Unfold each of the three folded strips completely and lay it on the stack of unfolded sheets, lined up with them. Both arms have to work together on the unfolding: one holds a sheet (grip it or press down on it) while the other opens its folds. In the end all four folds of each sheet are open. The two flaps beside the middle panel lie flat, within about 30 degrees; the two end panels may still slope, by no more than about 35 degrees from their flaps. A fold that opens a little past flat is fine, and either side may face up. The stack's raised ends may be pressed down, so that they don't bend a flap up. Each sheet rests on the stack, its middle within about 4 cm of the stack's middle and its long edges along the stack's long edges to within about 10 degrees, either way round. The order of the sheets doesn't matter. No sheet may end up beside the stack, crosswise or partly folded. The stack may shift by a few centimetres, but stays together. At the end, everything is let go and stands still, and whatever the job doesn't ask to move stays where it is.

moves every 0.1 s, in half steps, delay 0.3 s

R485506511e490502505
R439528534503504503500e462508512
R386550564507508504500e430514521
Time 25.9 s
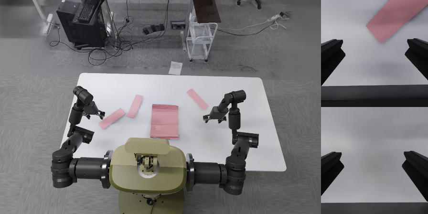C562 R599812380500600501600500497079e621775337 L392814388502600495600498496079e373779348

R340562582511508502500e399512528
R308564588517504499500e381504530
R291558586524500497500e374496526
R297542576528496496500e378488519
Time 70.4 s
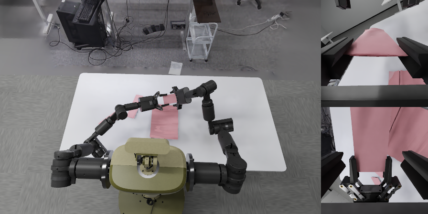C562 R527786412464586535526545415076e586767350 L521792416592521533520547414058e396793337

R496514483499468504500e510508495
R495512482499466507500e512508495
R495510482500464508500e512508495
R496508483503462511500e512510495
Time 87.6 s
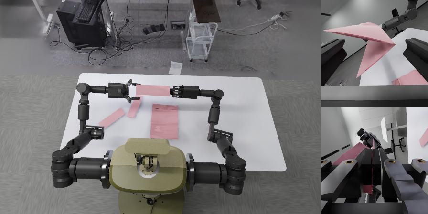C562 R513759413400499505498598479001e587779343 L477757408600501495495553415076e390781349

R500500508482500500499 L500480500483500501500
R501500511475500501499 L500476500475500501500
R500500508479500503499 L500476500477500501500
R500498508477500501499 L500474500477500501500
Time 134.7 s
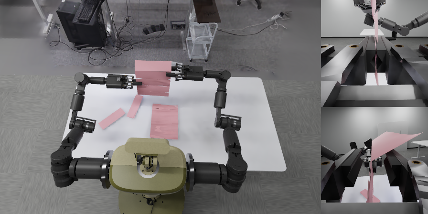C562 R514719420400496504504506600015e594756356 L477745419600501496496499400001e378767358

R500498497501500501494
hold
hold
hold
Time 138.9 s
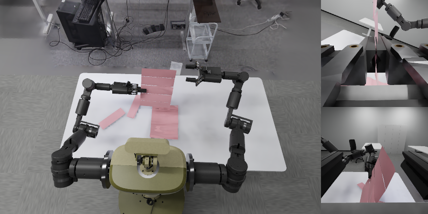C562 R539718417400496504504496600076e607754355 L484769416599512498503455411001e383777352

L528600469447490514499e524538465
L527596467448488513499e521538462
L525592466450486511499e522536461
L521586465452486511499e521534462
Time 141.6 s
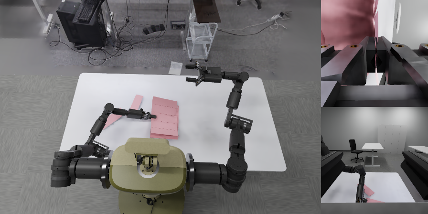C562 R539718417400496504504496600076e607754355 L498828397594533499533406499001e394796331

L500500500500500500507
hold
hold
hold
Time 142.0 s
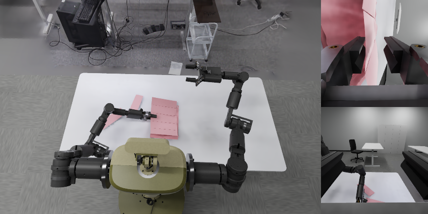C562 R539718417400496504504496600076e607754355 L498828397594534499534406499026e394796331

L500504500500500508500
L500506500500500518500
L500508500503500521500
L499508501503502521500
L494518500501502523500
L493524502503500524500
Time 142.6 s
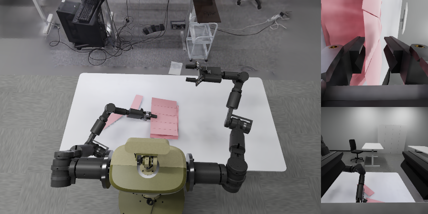C562 R539718417400496504504496600076e607754355 L498830397590543500543410499026e394796332

L493526502503500521500
L494522500502500515500e491492513
L494520500501500511500e489494512
L485512502
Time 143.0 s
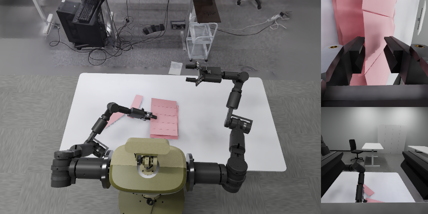C562 R539718417400496504504496600076e607754355 L496834397582558500558418498026e394794335

L476502503
L472500501
L472500501
L472500501
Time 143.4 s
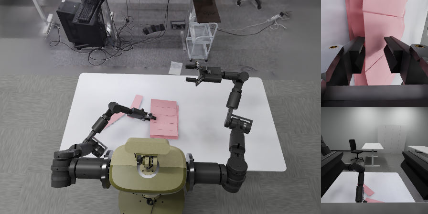C562 R539718417400496504504496600076e607754355 L494837397579562500562421498026e392793336

L472500501
L473500500
L472498501
L472496501
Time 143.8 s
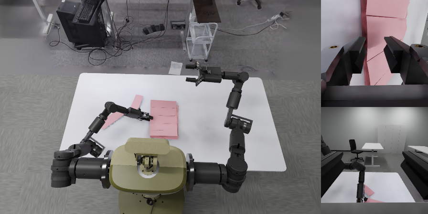C562 R539718417400496504504496600076e607754355 L488837398579562500562421498026e388793336

L472496501
L479496500
L489486501
L493476502
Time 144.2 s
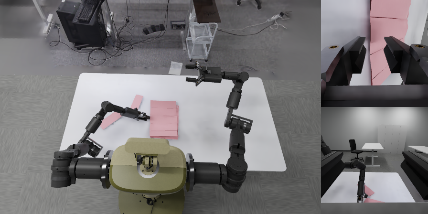C562 R539718417400496504504496600076e607754355 L482836398579562500562421498026e385793335

L492474500
L492472500
L492472500
L496482502
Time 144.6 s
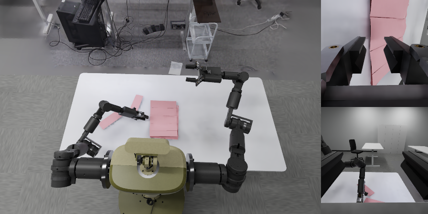C562 R539718417400496504504496600076e607754355 L480832398579562500562421498026e383793336

L499482501500500500540
L500476500500500500540
L500472500501500499540
L500472500500500500522
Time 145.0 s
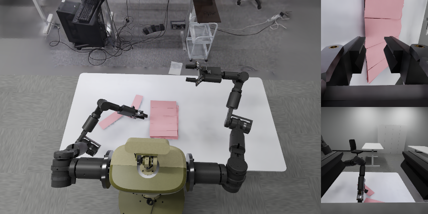C562 R539718417400496504504496600076e607754355 L479828398579562500562421498035e382792337

L500472500500500500511
L499470501
L499476501
L500474500
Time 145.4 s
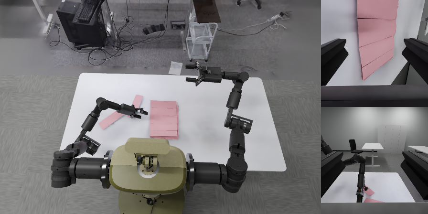C562 R539718417400496504504496600076e607754355 L479822398579561500561421498075e381791338

L500472500
L500472500
L500472500
L500470500
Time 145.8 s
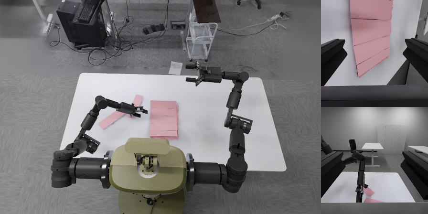C562 R539718417400496504504496600076e607754355 L479816398579561500561421498075e381789340

L500470500
L499472501
L499476501
L500486500
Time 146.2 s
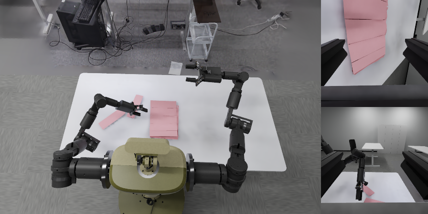C562 R539718417400496504504496600076e607754355 L479810398579561500561421498075e381788342

hold
hold
hold
L501506501500502503500e503496506
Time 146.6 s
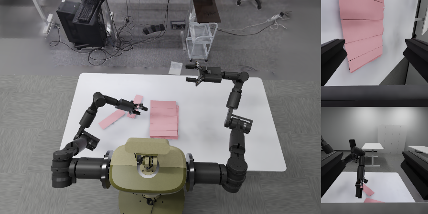C562 R539718417400496504504496600076e607754355 L479807398579561500561421498075e381786344

L507520504500504508500e509490514
L512538508499508516500e518480525
L512554511501512523500e527470535
L506566514501514528500e535462542
L498574517503516535500e539454546
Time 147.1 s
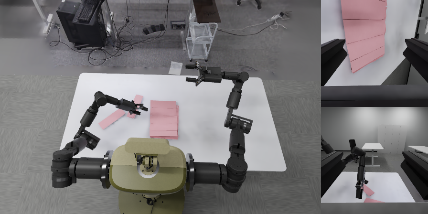C562 R539718417400496504504496600076e607754355 L480811399575566497566425496075e383783347

L486574522505518542500e545444549
L468568530508518545500e548438548
L450560538509516546500e545436543
L434548543511514548500e544434537
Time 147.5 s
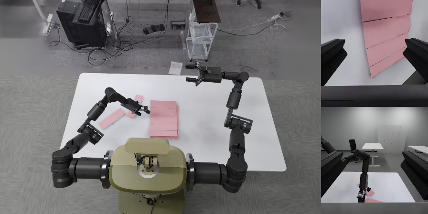C562 R539718417400496504504496600076e607754355 L479827402555583491582444486075e391774355

L426530549512514546500e544436532
L422514551512512543500e540440525
L427502548510508536500e534448519
L444494538508504526500e523462513
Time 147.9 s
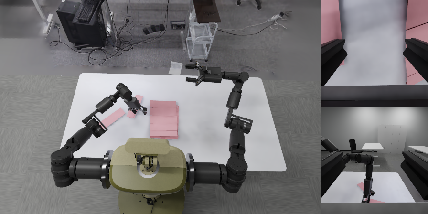C562 R539718417400496504504496600076e607754355 L466838411522597493593477473075e400762363

L467494524505502515500e513478506
L488496511503502506500e506492503
hold
hold
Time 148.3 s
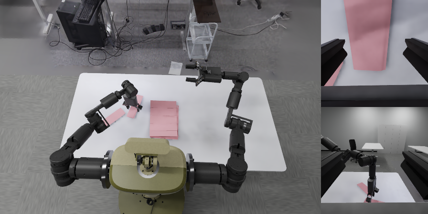C562 R539718417400496504504496600076e607754355 L454838418502600499595497469075e405754366

hold
hold
L499508499
L499514499
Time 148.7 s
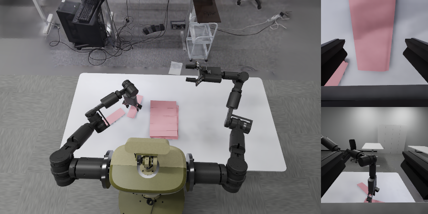C562 R539718417400496504504496600076e607754355 L454837419502600499595498468075e406753367

L499516499
L501512499
L500512497
L499512499e510514492
L500510500e511512494
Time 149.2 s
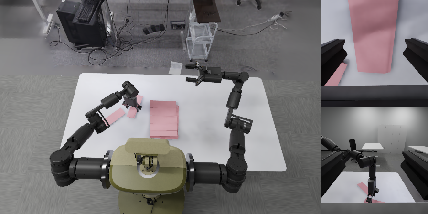C562 R539718417400496504504496600076e607754355 L453840418502600499595498468075e406755366

L501508499
L500508500
L500508500
L501506499
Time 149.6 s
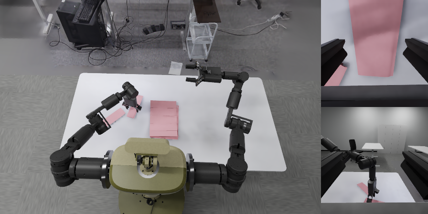C562 R539718417400496504504496600076e607754355 L453842418501600500595499468075e406756365

L501506499
L500506500
hold
L500504500
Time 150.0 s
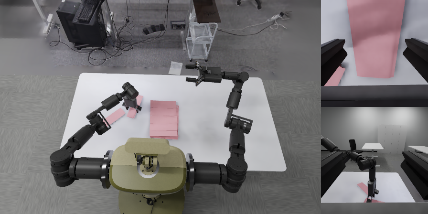C562 R539718417400496504504496600076e607754355 L453844418501600499595498469075e407757365

hold
L500504500
L500504500
L500504500
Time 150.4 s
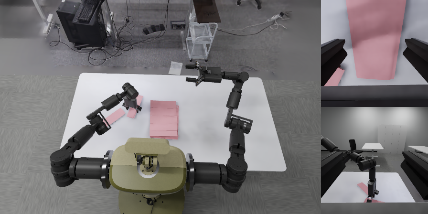C562 R539718417400496504504496600076e607754355 L453844418502600499595498469075e407757365

L501504501
L501504501
L501506499
L500506500
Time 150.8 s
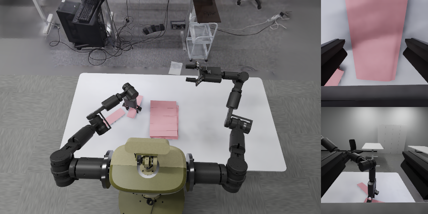C562 R539718417400496504504496600076e607754355 L453845418502600499595498469075e407757365

hold
hold
hold
hold
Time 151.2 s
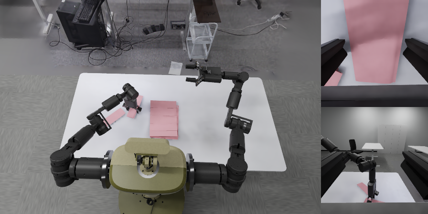C562 R539718417400496504504496600076e607754355 L453846418502600499595498469075e407758365

hold
L500500500
L497502500
L497504500
L497504500
L497504503
L499504501
L500502500500500500495
L500500500500500500495
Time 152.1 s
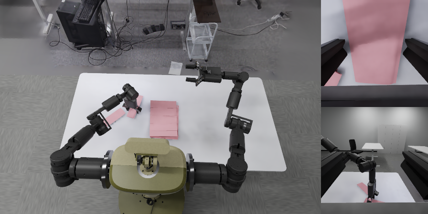C562 R539718417400496504504496600076e607754355 L453847418502600499595498468075e407758364

L500500500500500500495
L500500500500500500495
L500500500500502500495
L500500500500502500495
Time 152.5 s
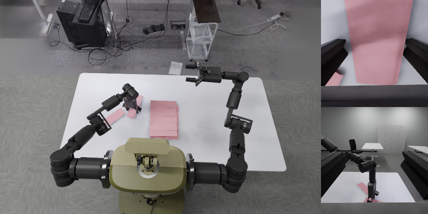C562 R539718417400496504504496600076e607754355 L452847418501600499595499469073e407758365

L501500501500502500495
L501502501500502500495
L500502500500502500495
L501500501500502500508
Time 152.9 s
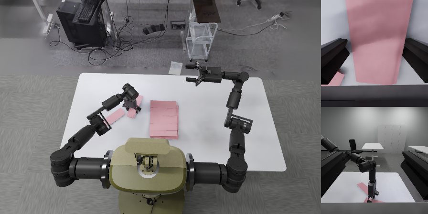C562 R539718417400496504504496600076e607754355 L452847419501600499595499469070e407758365

hold
hold
hold
hold
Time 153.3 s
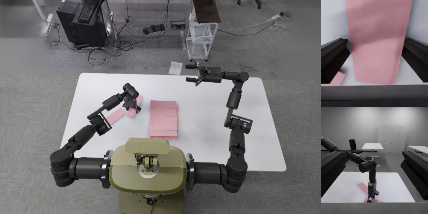C562 R539718417400496504504496600076e607754355 L452847419500600499595500469069e408757365

L500502500501502499506
hold
L500500500500500500500
L500500500500500500506
hold
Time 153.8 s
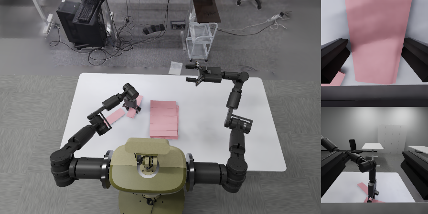C562 R539718417400496504504496600076e607754355 L452846419500600499595500469066e408757365

hold
L500500500500500500506
hold
hold
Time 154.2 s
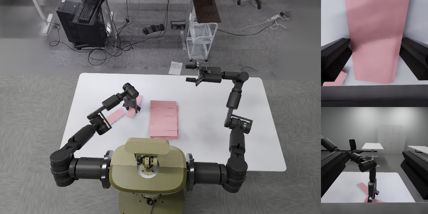C562 R539718417400496504504496600076e607754355 L452846419500600500595500468064e408757365

L500500500500500500514
L500500500500500500512
L500500500500500500510
hold
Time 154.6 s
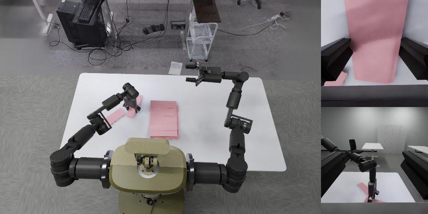C562 R539718417400496504504496600076e607754355 L452846419500600500595500468064e408757365

hold
hold
hold
L499502501
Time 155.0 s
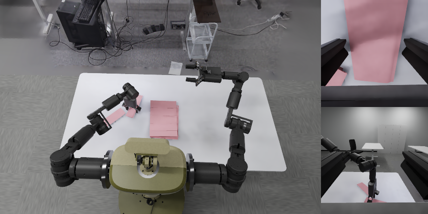C562 R539718417400496504504496600076e607754355 L451846419500600499595500469073e407757365

L497504500500502497500
L497504500
L497504500500502500500
L499502501
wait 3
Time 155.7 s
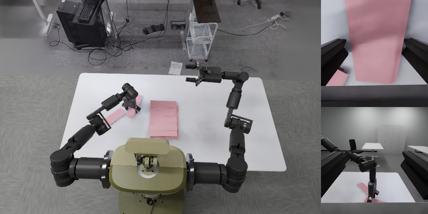C562 R539718417400496504504496600076e607754355 L451847419501600499594499467073e407758365

hold
L500502500
hold
L500500500500500497495
L500500500500500500495
L497502500500500500495
L500500500500502500495
L501502499500502500495
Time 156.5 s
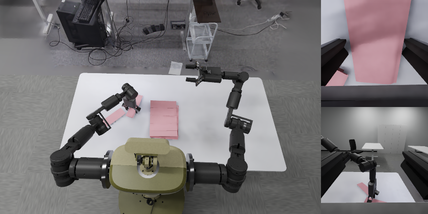C562 R539718417400496504504496600076e607754355 L451847419501600499594499467070e406758365

L500500500500500500495
L500500500499500499495
L501502501500500497495
L500502500501500499495
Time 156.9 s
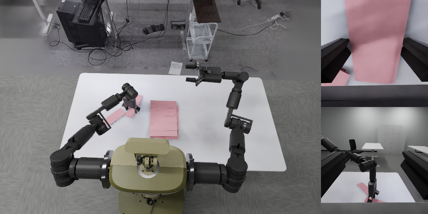C562 R539718417400496504504496600076e607754355 L450847419500600500594500467067e406757365

L501502499500502500508
hold
hold
hold
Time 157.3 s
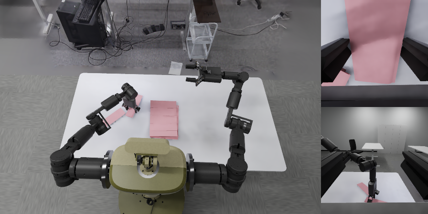C562 R539718417400496504504496600076e607754355 L451846419501600500594499467066e406758365

hold
L501488499
L500476500
L500472500
L500480500
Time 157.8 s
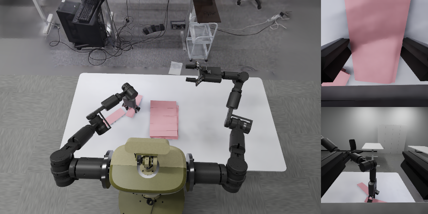C562 R539718417400496504504496600076e607754355 L451846419501600499594499466066e406757365

L500480500
L500474500
L499472501
L499480501
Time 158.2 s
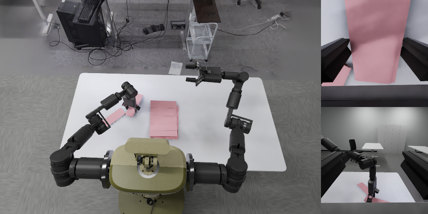C562 R539718417400496504504496600076e607754355 L451842419501600499594499466066e406756366

L500492500
hold
hold
hold
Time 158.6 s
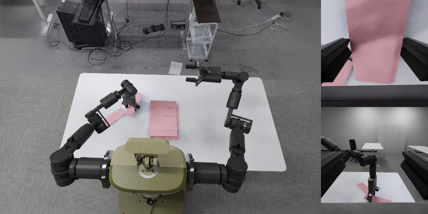C562 R539718417400496504504496600076e607754355 L451837419501600499594499466066e405755366

L500498500e497502500
L503494500501494499500e497502500
L508492500503488497500e496504499
L513488501501484496500e499502499
L517482502501480496500e501502499
L520478502503476494500e499502499
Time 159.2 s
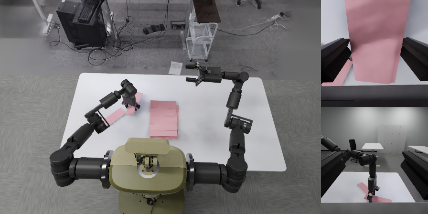C562 R539718417400496504504496600076e607754355 L452836419502600500596498471066e405755366

L523474502504472493500e496506499
L523470502502468491500e496506499
L524468503502466491500e497506497
L524466503502464489500e497506497
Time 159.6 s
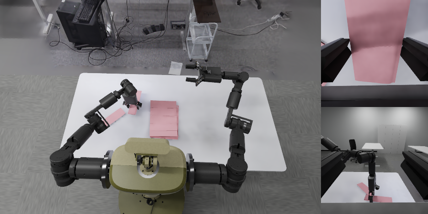C562 R539718417400496504504496600076e607754355 L456832419507600503599494489066e404756366

L524462500502462489500e493508496
L523460502501460487500e494508497
L521458503501458487500e496508496
L520456502501456487500e494508497
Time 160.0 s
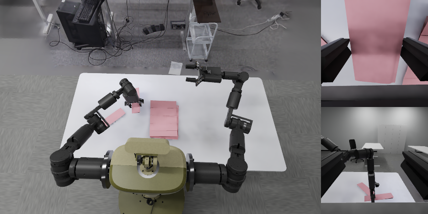C562 R539718417400496504504496600076e607754355 L462824419513599507598486517066e403757365

L518456500501458484500e493510496
L514456502499458483500e493510496
L511458502498458485500e496508496
L511458502498460485500e496506496
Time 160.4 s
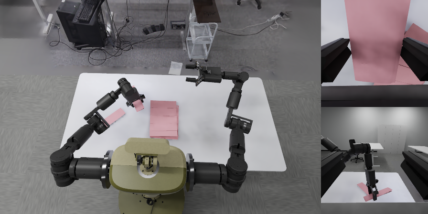C562 R539718417400496504504496600076e607754355 L466815420520597513585476547066e402758365

L510458501498462485500e494508497
L507460501498464485500e496508496
L504464501498466485500e496508496
L503468500496470486500e496506496
